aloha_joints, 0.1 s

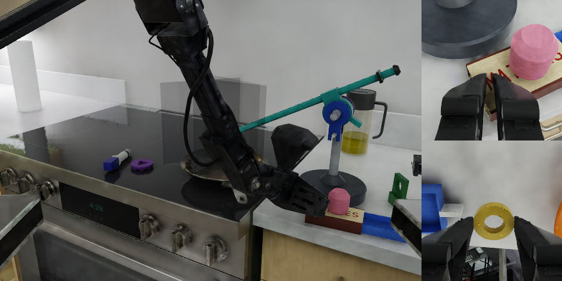R joints -24 32 36 2 21 -1, 283 -414 48, 0 0 -100, -41 -91 0, 36. L joints -55 61 0 -2 -36 3, 373 -197 36, 54 -71 -46, -79 -61 0, 5. Camera -290 7 397, 94 0 -33, 0 -100 0
[-0.952, 1.072, 0.004, -0.036, -0.632, 0.060, 0.06, -0.414, 0.551, 0.629, 0.036, 0.371, -0.018, 0.47]

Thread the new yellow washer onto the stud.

[-0.950, 1.073, 0.007, -0.023, -0.621, 0.054, 0.06, -0.419, 0.607, 0.622, 0.044, 0.327, -0.034, 0.29]
